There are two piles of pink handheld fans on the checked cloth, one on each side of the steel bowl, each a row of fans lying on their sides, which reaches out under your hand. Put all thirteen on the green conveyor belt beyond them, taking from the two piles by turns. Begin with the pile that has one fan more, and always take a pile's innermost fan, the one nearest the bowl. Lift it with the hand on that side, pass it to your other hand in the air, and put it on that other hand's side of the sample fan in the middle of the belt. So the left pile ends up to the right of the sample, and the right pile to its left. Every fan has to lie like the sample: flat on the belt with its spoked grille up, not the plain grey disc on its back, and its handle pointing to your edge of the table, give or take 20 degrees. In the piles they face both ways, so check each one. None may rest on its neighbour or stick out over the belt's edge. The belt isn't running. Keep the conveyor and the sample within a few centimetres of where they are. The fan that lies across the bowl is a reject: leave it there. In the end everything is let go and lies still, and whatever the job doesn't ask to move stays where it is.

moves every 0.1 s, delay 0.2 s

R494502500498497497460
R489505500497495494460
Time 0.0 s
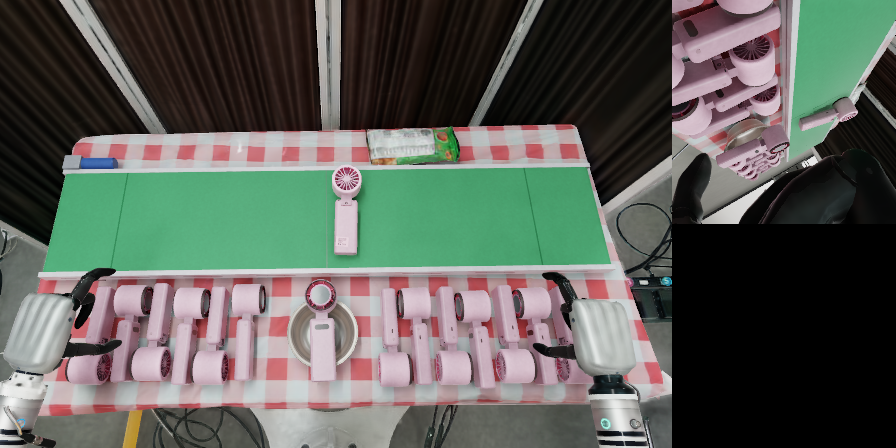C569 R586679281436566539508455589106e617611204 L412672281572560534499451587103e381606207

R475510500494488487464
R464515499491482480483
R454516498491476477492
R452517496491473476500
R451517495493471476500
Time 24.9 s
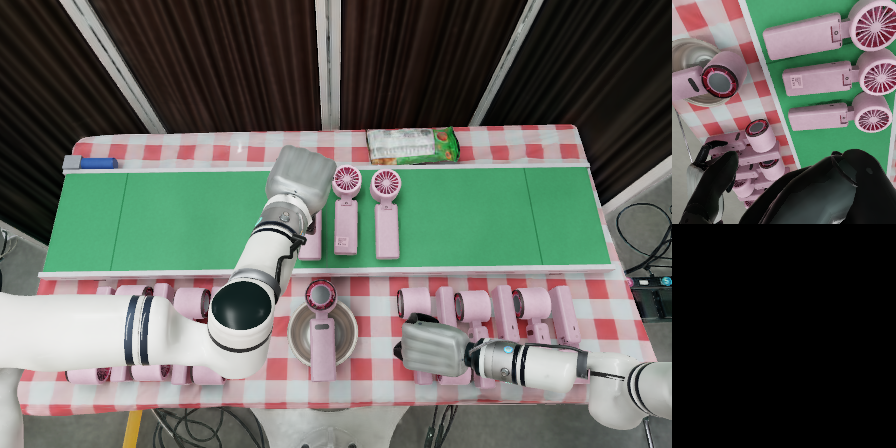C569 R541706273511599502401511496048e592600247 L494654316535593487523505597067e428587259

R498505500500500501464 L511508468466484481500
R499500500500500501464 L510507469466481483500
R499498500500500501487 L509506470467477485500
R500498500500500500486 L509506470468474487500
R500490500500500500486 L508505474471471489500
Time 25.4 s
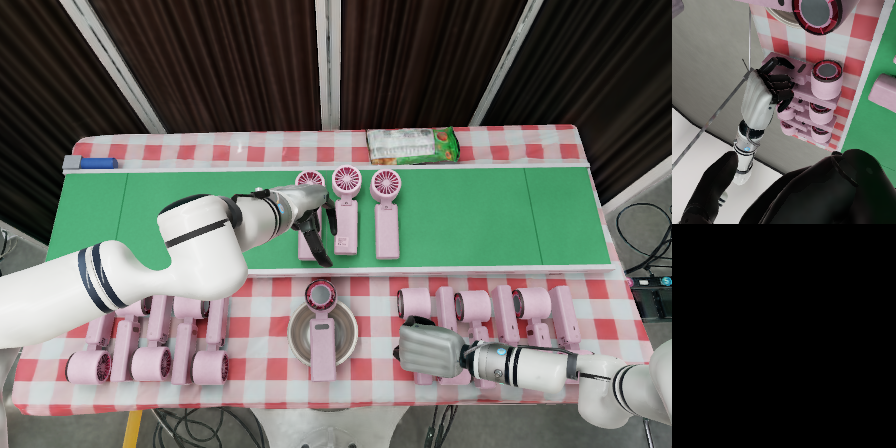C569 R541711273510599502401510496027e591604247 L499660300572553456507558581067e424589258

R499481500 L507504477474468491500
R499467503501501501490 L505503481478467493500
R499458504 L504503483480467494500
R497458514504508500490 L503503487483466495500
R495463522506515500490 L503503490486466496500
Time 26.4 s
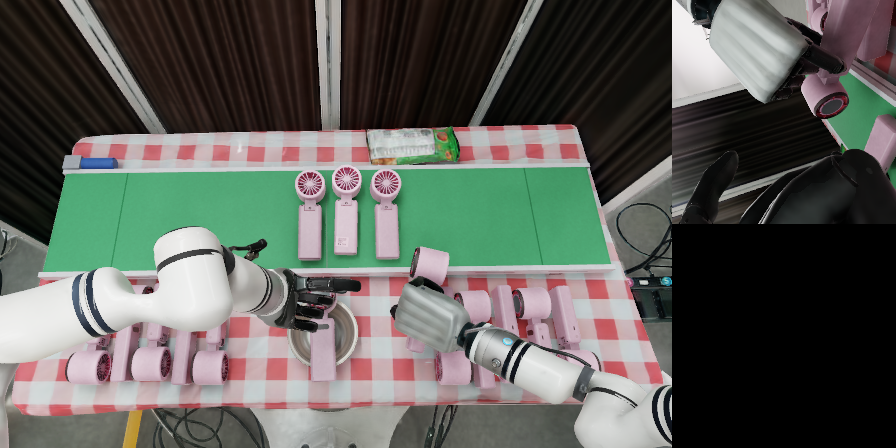C569 R539686286512599511405508530027e596587244 L505662286588519543474596512067e419596257

R485476528502531509490 L500501501499470492500
R480474524500531510490 L501500501501471491500
R479473521499531510490 L500499502502470490500
R475471516497529510490 L500498501503473489500
R475472511494529509490 L500497502503475489500
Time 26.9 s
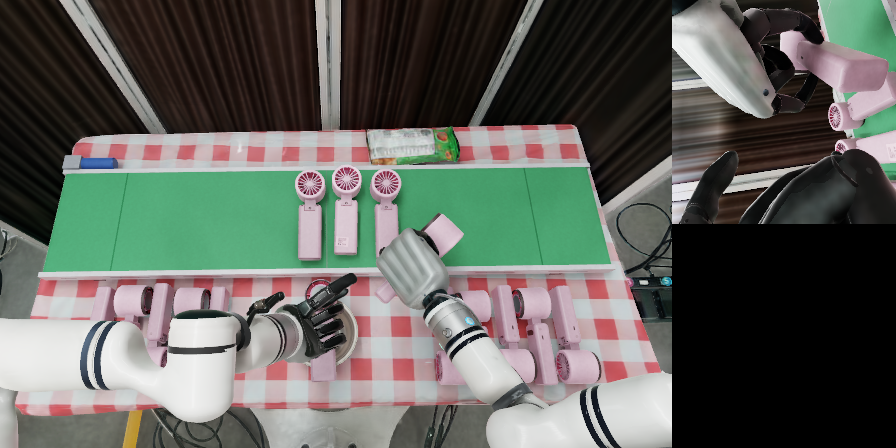C569 R531673301503600509438495578027e584592251 L505662287545509589490599495067e420601257

R477475504490524507490 L500498502503483492500
R478477498488520505490 L501498501503490495500
R485484496490513502490 L499499501501495498500
R490489496493508501490
R497496497497504500490
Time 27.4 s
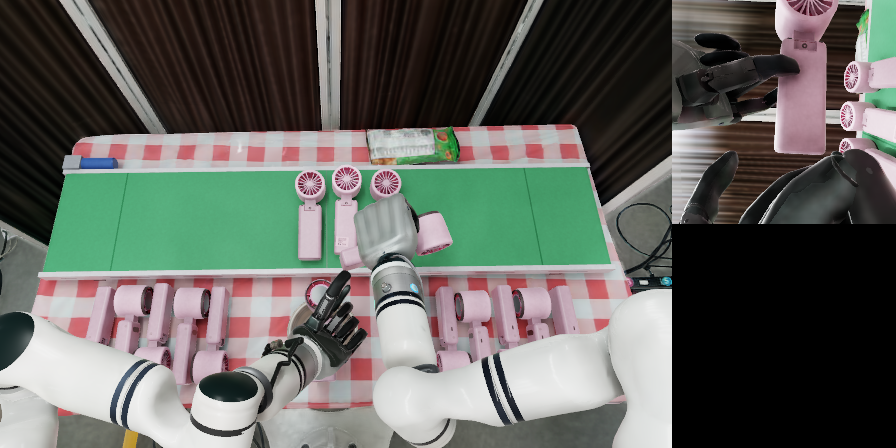C569 R521662303494600495471503596027e566589257 L505661288520502598504600497067e426609257

R499496500
hold
hold
hold
L502500507
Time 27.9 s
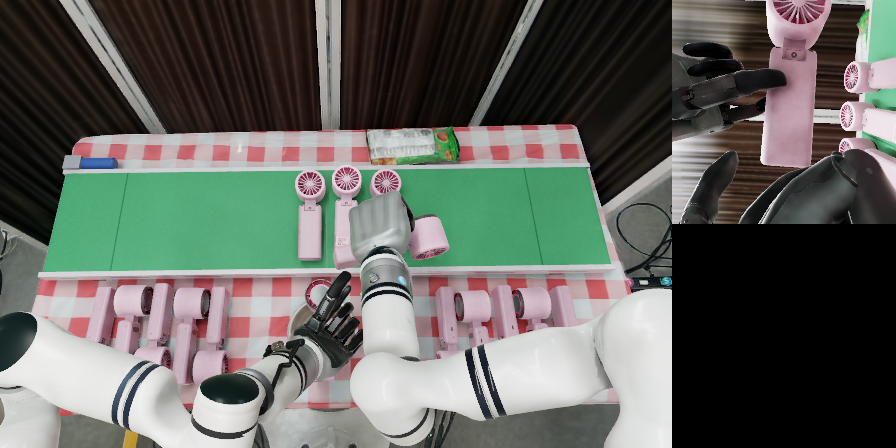C569 R519660302494599491476507597027e562586258 L505661288519502598504600497068e426609257

L504501514499500500500
L505501522
L505501525
L504500520
L503499513
R499499500 L502498505500500499460
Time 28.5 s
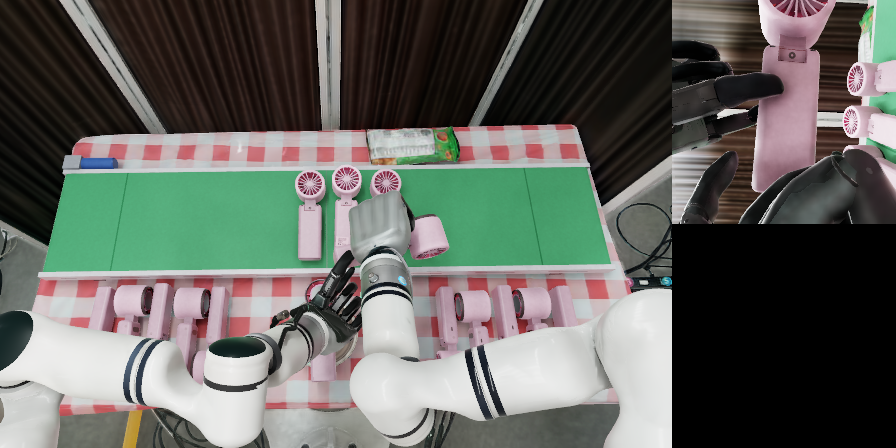C569 R519660302494599491476507597027e562586258 L507662297520502598503600497068e426608257

R499497500 L500497502500500499460
R500498500 L500498500500500500479
L500499500500500500486
L500500500500500500486
L500500500500500500486
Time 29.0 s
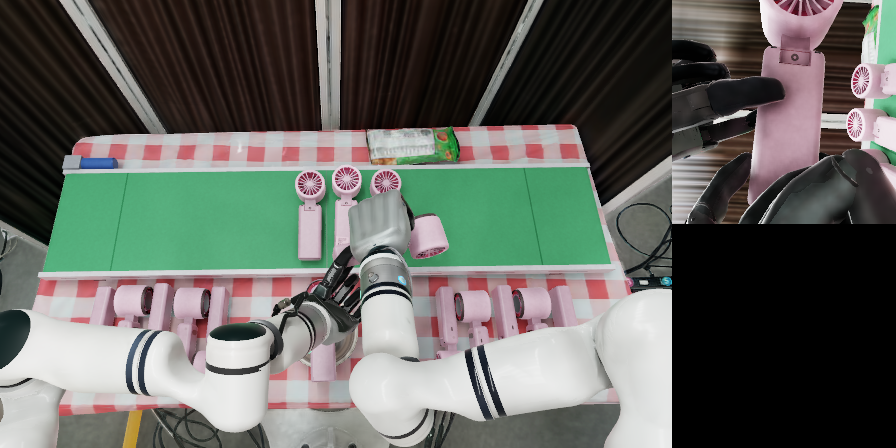C569 R519659302493599492476506597027e562586258 L507661299520502598504600497046e426608258

hold
R500499500499500500528
R500497500499500500528
R501485502500500500517 L496503502498499496490
R503476502500500500505 L493505503497499492490
R502474502 L482511507491494483490
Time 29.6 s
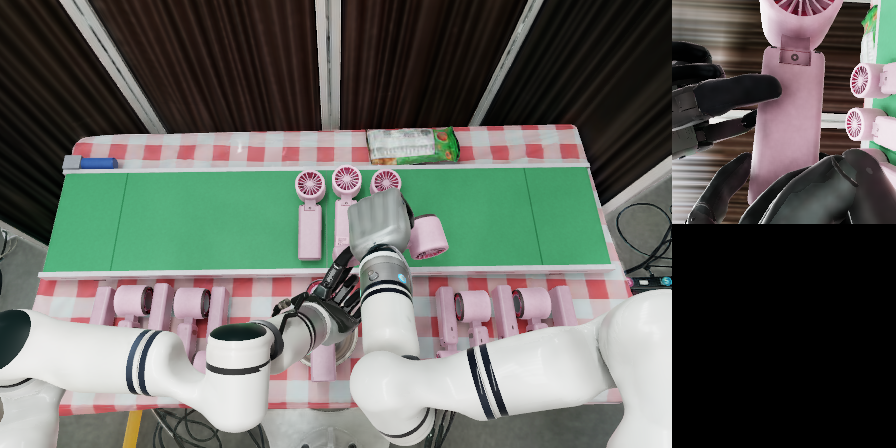C569 R519658303493599491476507597043e563585257 L507661299520503598505600496046e425609256

R501479501 L476516509486491475490
R501489500 L468520512481485472490
R501497499 L467521512478481471490
R501502498 L471520511476478470490
R501502499 L472519511476477471490
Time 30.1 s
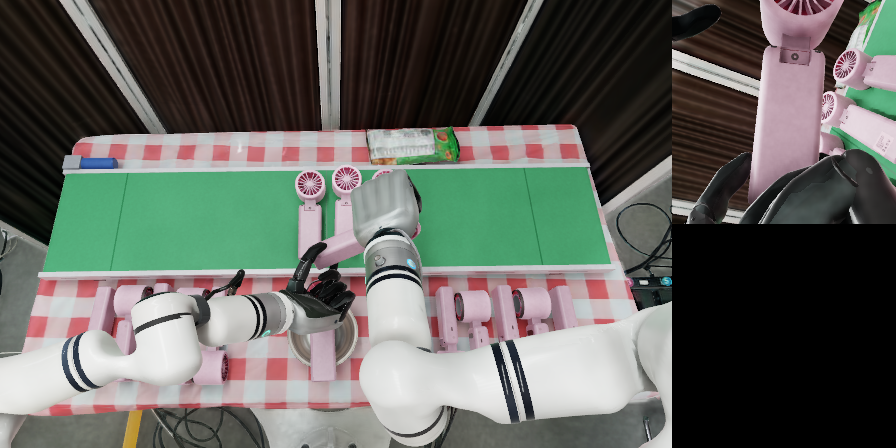C569 R519648304493599492475506597043e565578255 L496669303509519598540589479046e407619244

R501502499 L475517512477477472490
R501502499 L474517513477476473490
L476515513478476472490
L476514513479476471490
L477513514481476471490
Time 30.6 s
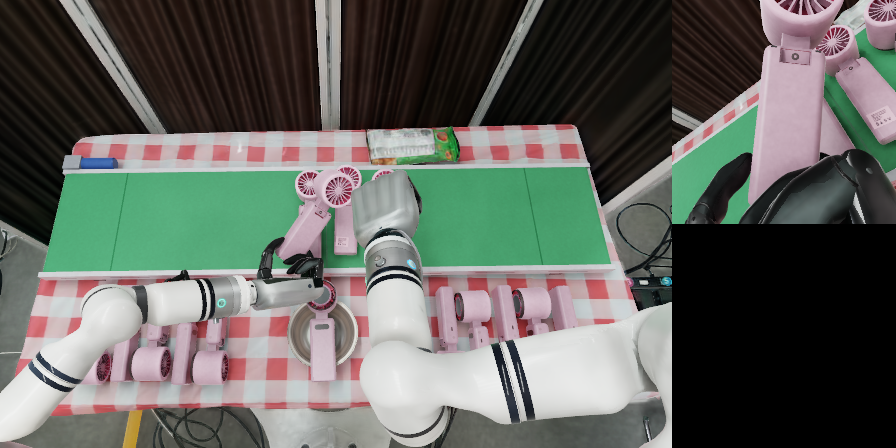C569 R520648304493599492475506597043e565578255 L482679309491557582584548476046e403633228

L477512515483477471490
L483510513487482475490
L487509510491485480490
L495515505495492488490
L499522501498497494490e510504504
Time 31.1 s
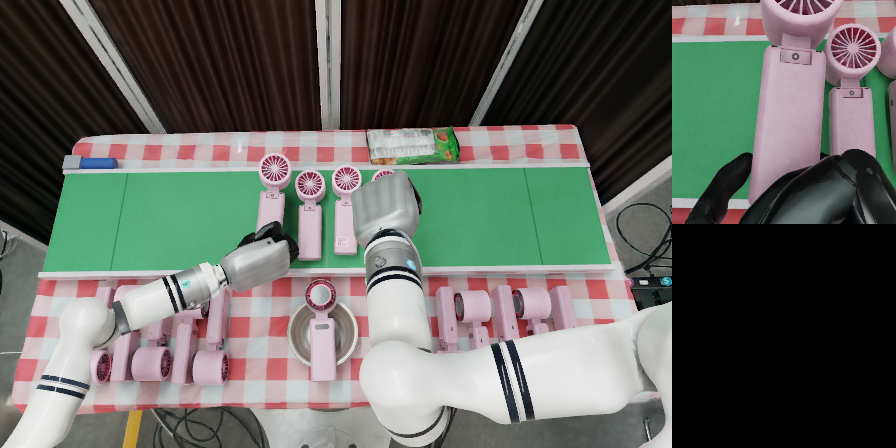C569 R520648303493599492475507597044e565578255 L469686317497582557600499507046e410644220

L503526499e510502508
L505528499
L505526499
L506521499
L505512500
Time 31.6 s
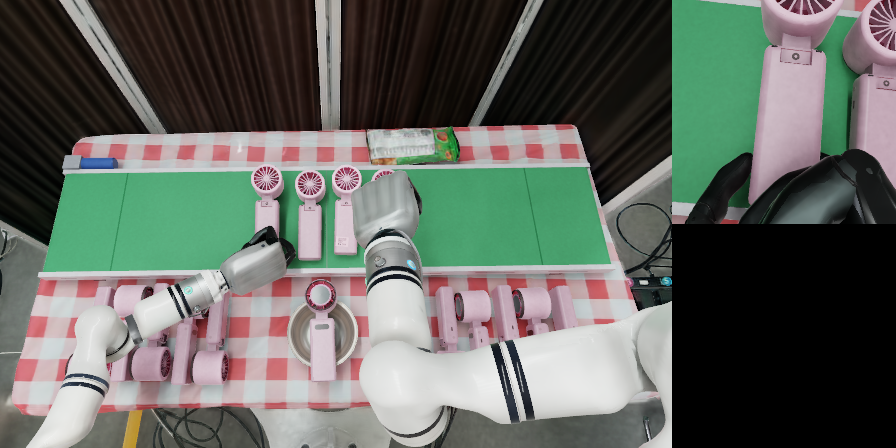C569 R520648303493599492475507597044e565578255 L467699318498583556599495510045e416646222

L505506500
L504499500500500499519
L503496500500500499519
L502497500500500499512
Le496498501
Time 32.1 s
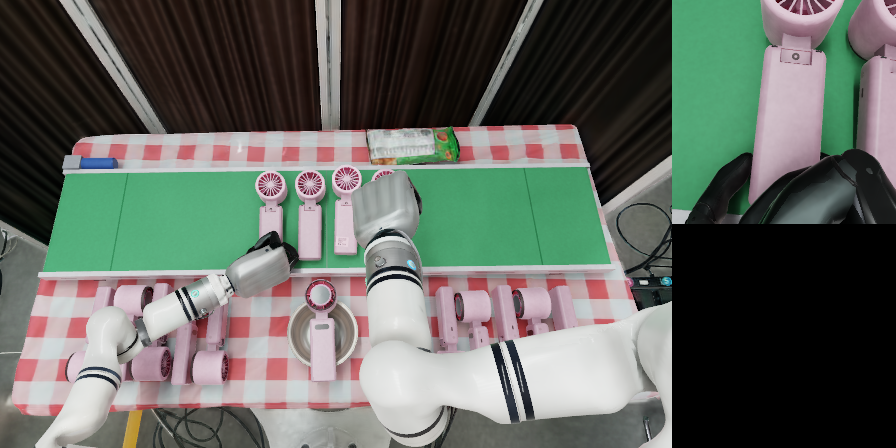C569 R520648303493599492475507597044e565578255 L468704318499583556599494510049e419646226

Le496498501
hold
hold
hold
hold
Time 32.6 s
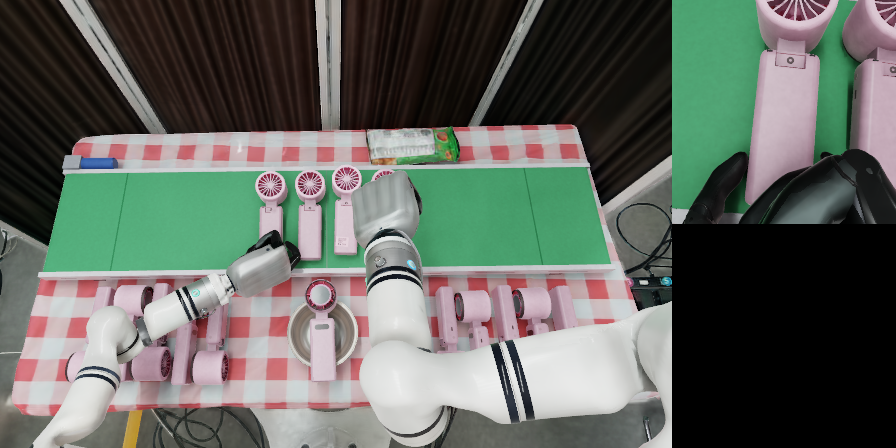C569 R520648303493599492475507597044e565578255 L469703318500583556599493510053e418646226

hold
L500490499
L500480499
L494473493497501502500
L489472485493501504500
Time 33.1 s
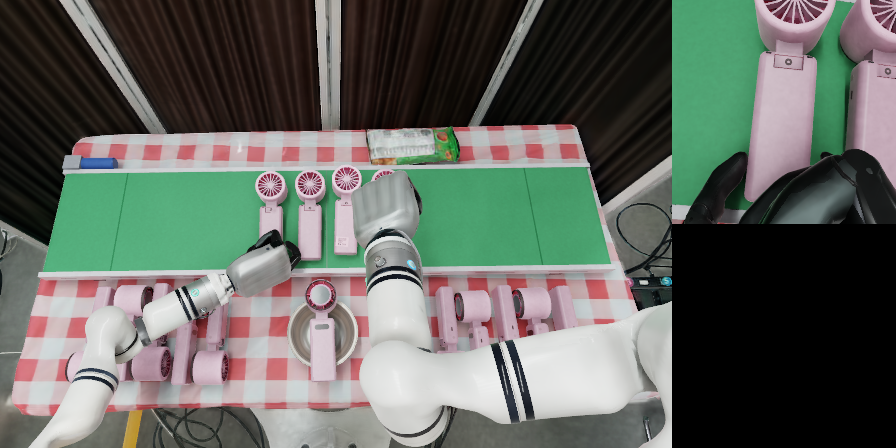C569 R520648303493599492475507597044e565578255 L470699317501583555599492510053e414644223

L477486469486501508490
L469502455480501510490
L461511445476500513500
L460511441475500514500
L460512443477499514500
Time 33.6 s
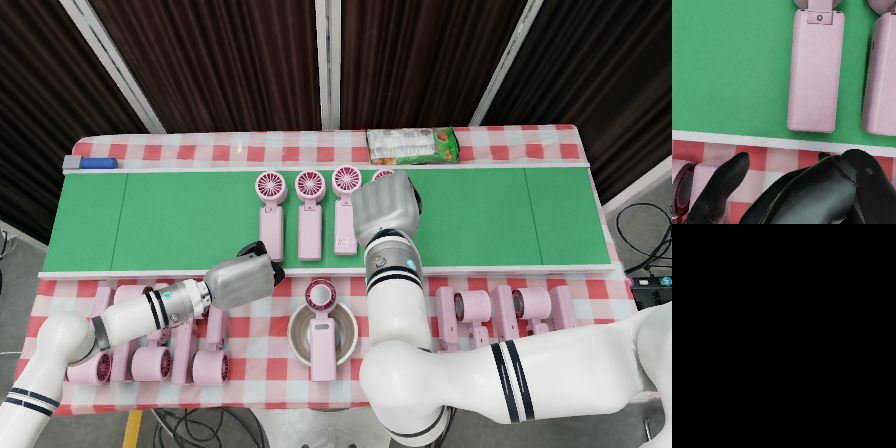C569 R520648303493599492475507597044e565578255 L462693302494595531599503510049e398635216

L462512447478498513500
L472509462485498510500
L481506477491500507500
L492502490496500503500
L498500497
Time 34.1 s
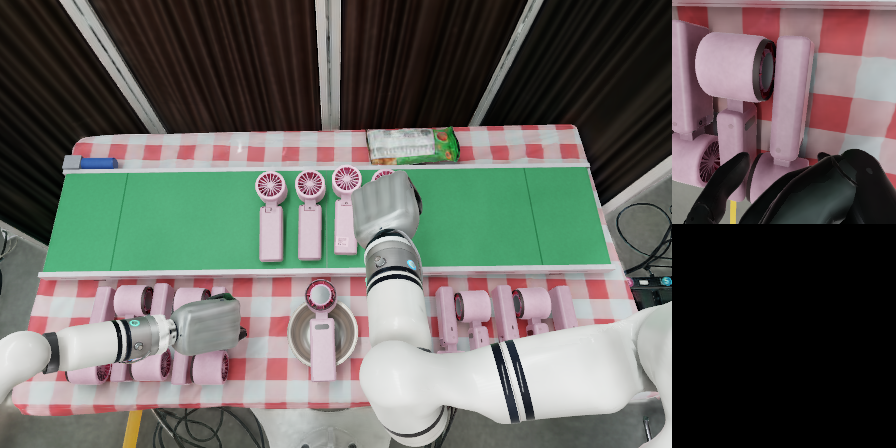C569 R520648303493599492476507597044e565578255 L445699276474596494596526507049e385616214

hold
hold
hold
hold
R497503499497500504524 L500508500
R495506497495500508524 L500516500
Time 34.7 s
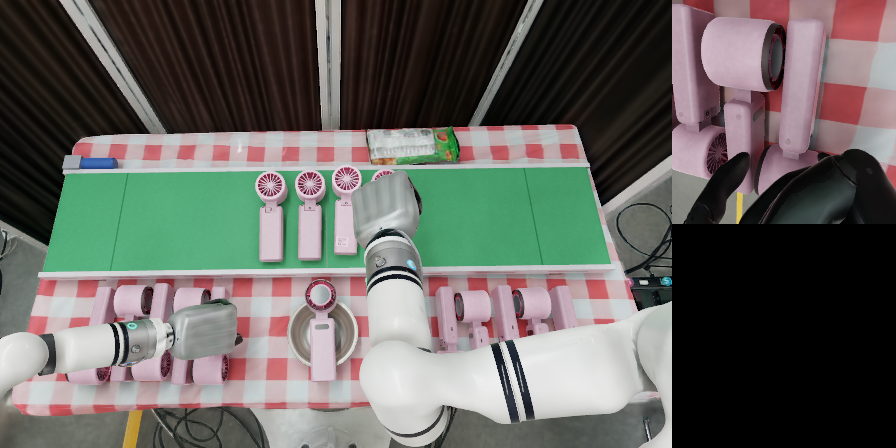C569 R520648303493599492476507597044e567579255 L444699275473596493596527507049e385616214

R490511494489502518514 L501525499
R484515490483503526505 L502529499
R483517487477507530500 L503523498
R482517485474509531500 L503515498
R483515484472513529500 L502506499500500499463
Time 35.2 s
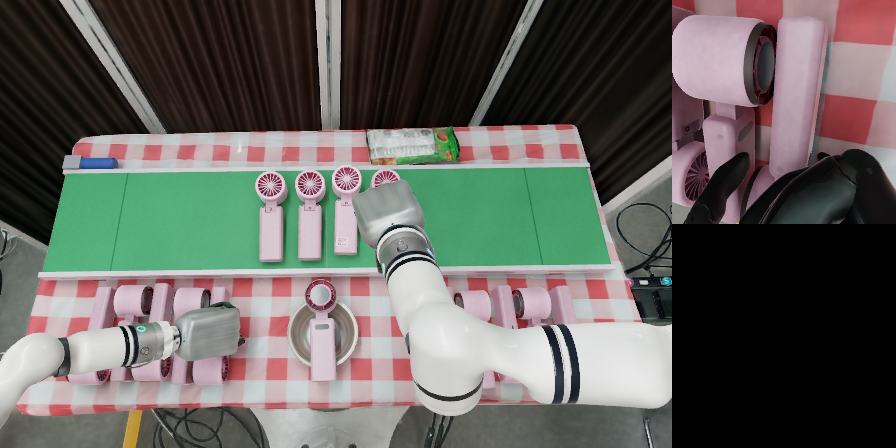C569 R515654300466590473476519595064e576582253 L443709276472596493596528507049e387621214

R483513484471515526500 L502500499499500499463
R483511484470518523500 L502498499499500500485
R486510485469520521500 L501499500500500500485
R488509486469522518500 L500489501501500500485
R490509488468524515500 L500478501
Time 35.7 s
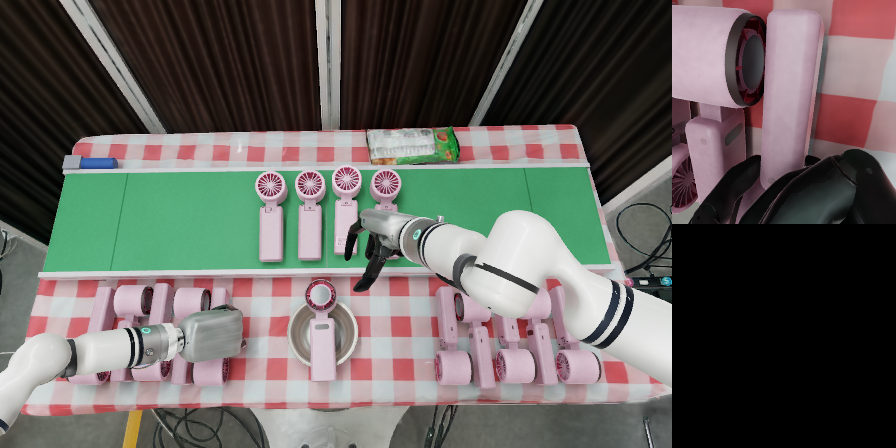C569 R507661292423544454483555582064e586593250 L444711275473596492596528507029e388622215

R491508489468525511500 L502463502501501499490
R492508490468526509500 L504454502
R493508491469526507500 L521454502503506498490
R494508493470527505500 L536457502505511496490e500490510
R496507494472526503500 L554459500506516494490e506500518
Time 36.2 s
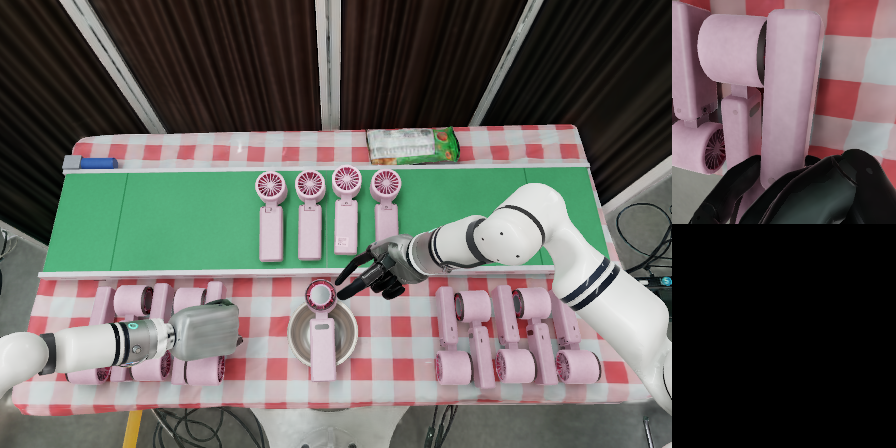C569 R503666287402505483497590544064e584603251 L446696275474596493596526505029e385614215

R496507495474524502500 L562462501508520494490
R497505496482516501500 L566464499509521493490
R498503497489509500500 L562465499509520493490
R499501499495504500500 L545475498507515495490
L530483498504510497490
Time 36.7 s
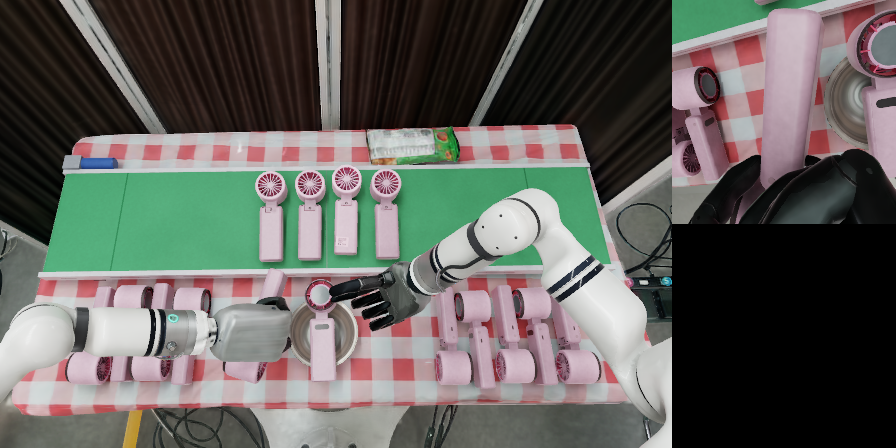C569 R501670285402502522502600503064e582608251 L473677275484598512596519479029e388612226

L513493499502504499490
L506496500
L502499500
hold
hold
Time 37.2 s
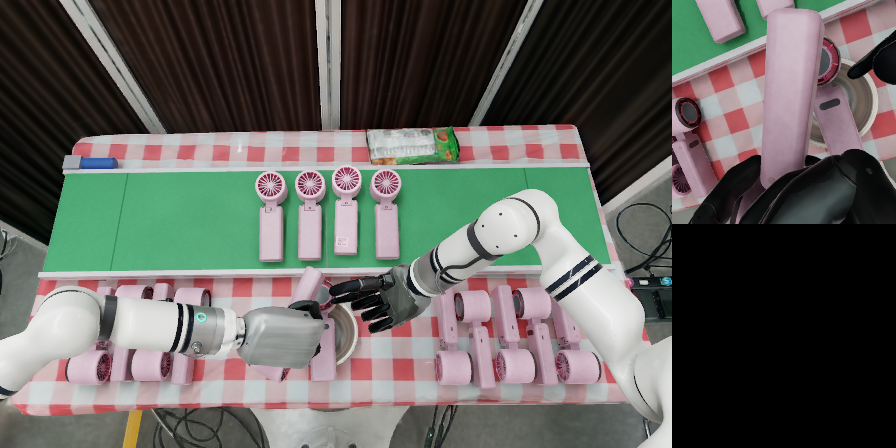C569 R501670285403502524502600501065e581609252 L483671275489597519593517468029e392612232

hold
R493500503
R486500505
R479500506501500500500
R476501507
R480501506
R486501504
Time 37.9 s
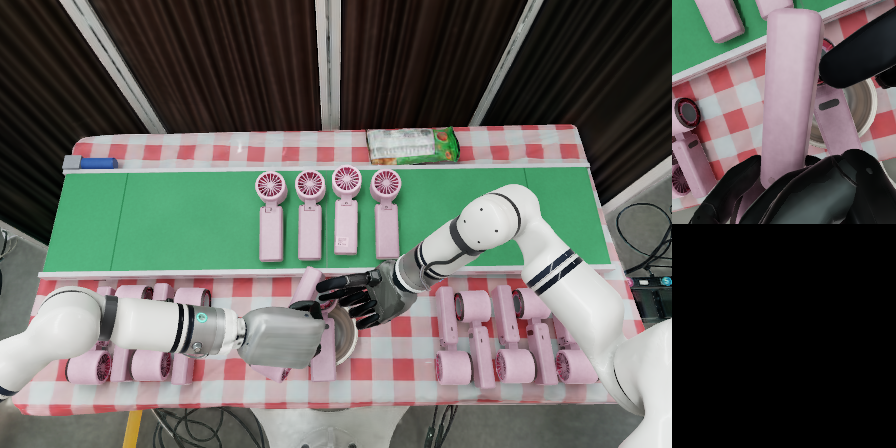C569 R493670287403502524502600501065e576609254 L484671275489598519593517469029e392612232

R495500503501501500460 L500498500
R499497501501501500460 L500497500
R501498501500500500480 L499498500
R501499501500500500484
R500500501500500500484
